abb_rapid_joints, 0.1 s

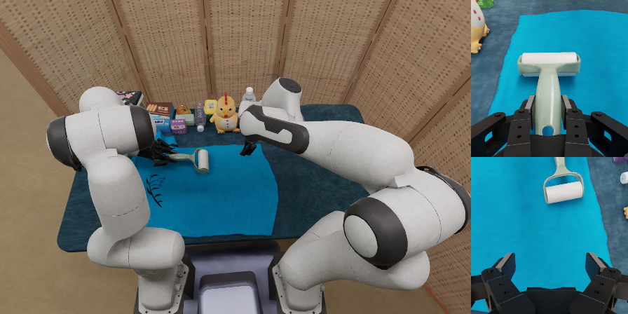R joints 39 -24 -19 -150 16 136 -118, 395 -49 264, 5 36 -93, 99 -11 0, 77. L joints -4 20 26 -135 -64 109 110, 447 252 91, 7 -80 -59, -100 -9 0, 27. Camera -186 -17 1094, 53 0 -85, 1 -100 0
T_ROB_R: MoveAbsJ [39.3,-23.7,-19.4,-149.6,16.1,136.2,-118.2], vmax, fine, tool0;
T_ROB_R: g_MoveTo 76.5;
T_ROB_L: MoveAbsJ [-3.9,20.0,25.9,-134.7,-64.5,108.6,109.7], vmax, fine, tool0;
T_ROB_L: g_MoveTo 27.3;

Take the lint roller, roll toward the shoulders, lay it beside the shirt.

T_ROB_R: MoveAbsJ [39.2,-24.7,-19.7,-150.1,16.5,135.7,-119.2], vmax, fine, tool0;
T_ROB_R: g_MoveTo 76.9;
T_ROB_L: g_MoveTo 0.1;
